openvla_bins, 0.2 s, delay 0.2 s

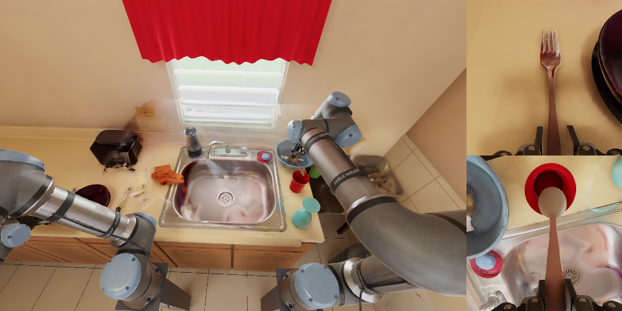R 286 -8 879, -26 59 76, -28 71 -65, 22. L -885 296 917, 1 4 100, 100 5 -2, 26. Camera 911, 1 -67 -74

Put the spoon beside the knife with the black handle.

128 128 128 128 128 128 0 128 118 118 128 128 128 75
